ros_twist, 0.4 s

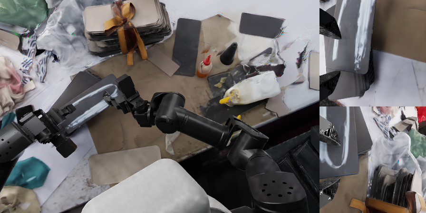R 506 64 100, 69 37 -62, 36 -92 -16, 67. L 444 278 97, 32 -2 -95, -39 91 -15, 66. Camera 174 -42 1023, 22 -6 -97, -26 -96 0

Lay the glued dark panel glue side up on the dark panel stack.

right_twist: {linear: {x: 0.029, y: 0.052, z: -0.015}, angular: {x: 0.00, y: -0.02, z: 0.16}}
right_gripper: {position: 0.065}
left_twist: {linear: {x: -0.003, y: 0.041, z: -0.012}, angular: {x: 0.00, y: 0.01, z: 0.17}}
left_gripper: {position: 0.065}
